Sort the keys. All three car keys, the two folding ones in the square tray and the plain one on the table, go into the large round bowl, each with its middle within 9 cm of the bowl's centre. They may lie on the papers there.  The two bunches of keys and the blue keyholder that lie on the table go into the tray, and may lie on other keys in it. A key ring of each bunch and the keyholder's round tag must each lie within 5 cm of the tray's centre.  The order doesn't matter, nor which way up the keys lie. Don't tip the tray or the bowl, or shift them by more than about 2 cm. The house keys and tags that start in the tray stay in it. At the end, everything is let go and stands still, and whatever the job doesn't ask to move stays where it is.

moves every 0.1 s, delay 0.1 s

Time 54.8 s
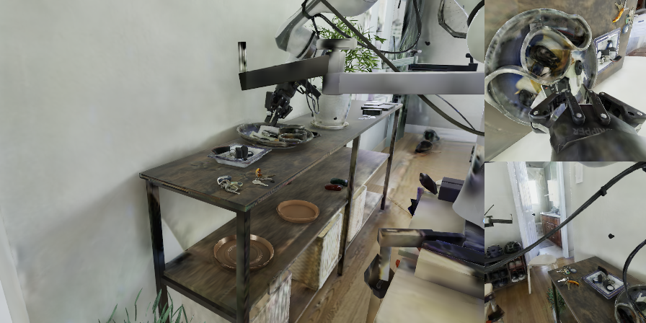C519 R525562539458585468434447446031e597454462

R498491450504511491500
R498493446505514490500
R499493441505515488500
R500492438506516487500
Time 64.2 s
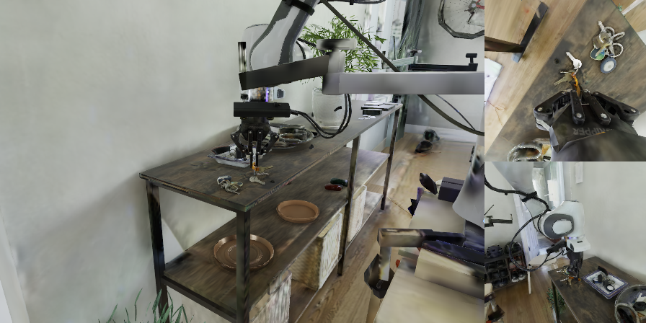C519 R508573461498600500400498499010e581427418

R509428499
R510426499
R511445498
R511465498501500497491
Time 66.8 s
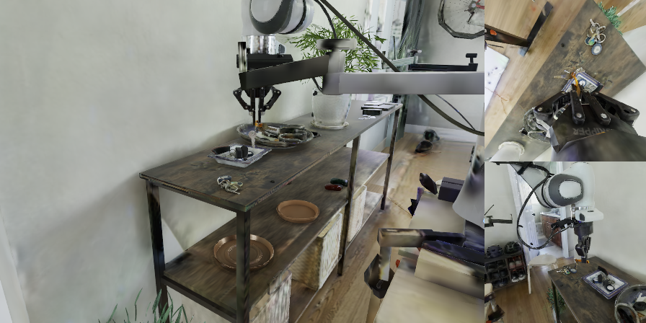C519 R510548474500600502400500496010e592419415

R482512542498494500491
R481511548498493500491
R484510539498494500491
R484511541497494501491
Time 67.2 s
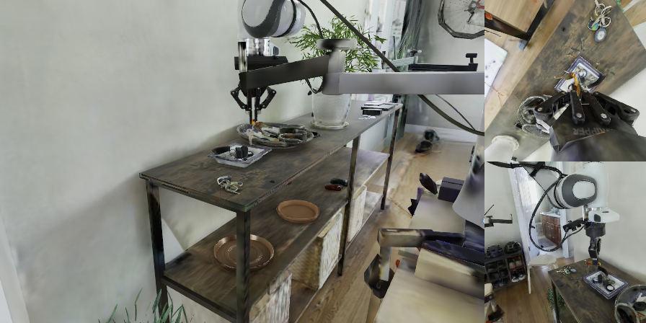C519 R508549486501600502400501492010e588423420

R483512543497494501491
R482512549497493501491
R484511540497495501491
R483518540497494501491
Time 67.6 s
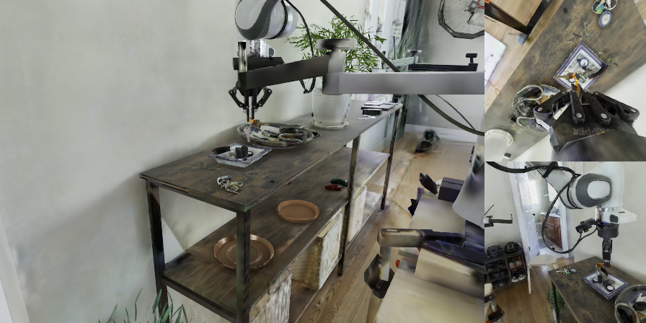C519 R506550497501600502401501488010e583428425

R481525540497494501491
R480528540497494501491
R481538529498495501491
R482544517498496502491
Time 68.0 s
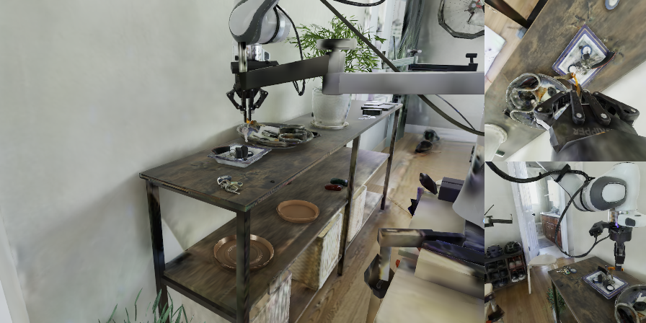C519 R504553507502600502401502485010e579434430

R483545506497497502491
R483536503498497503491
R483529502498497503491
R483524501499498504491
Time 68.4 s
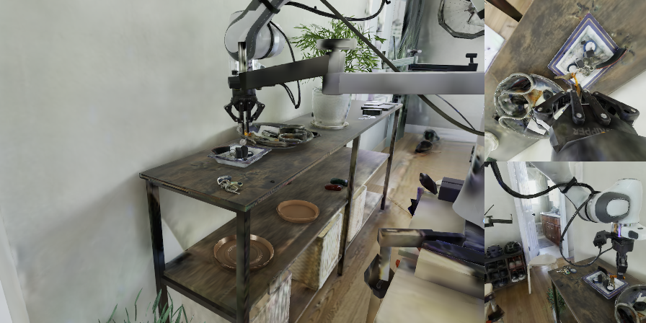C519 R503563507504600501401504483010e574439433

R483521500499498504491
R484520500499498504491
R486519500499498504491
R487516502499499504491
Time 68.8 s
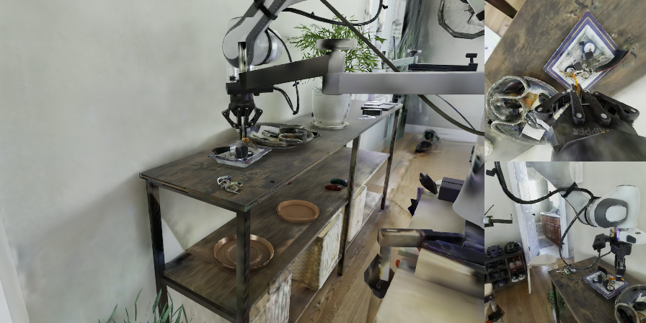C519 R501567506503600500402503482010e573441434

R487516502499499503491
R487516501500499503491
R486517501500499503491
R487517500500499503491
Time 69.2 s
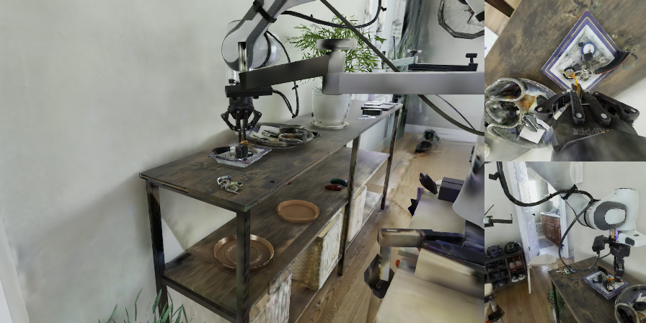C519 R500569505503600500402503482010e572442434

R488516502499499503491
R490513503499500503491
R490511504499500503491
R490510505500500504491
